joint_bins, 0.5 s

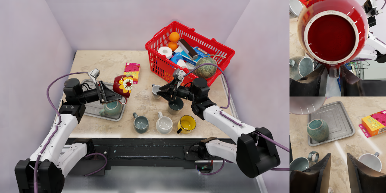R joints 20 69 32 28 -46 3, 278 -70 216, 40 91 -12, 90 -42 -16, 30. L joints -2 54 33 5 64 -53, 219 129 258, 37 -92 -14, -30 -26 92, 20. Camera -108 11 855, 48 0 -88, 0 -100 0

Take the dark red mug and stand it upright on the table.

114 137 124 205 104 196 90 101 158 112 229 126 49 0
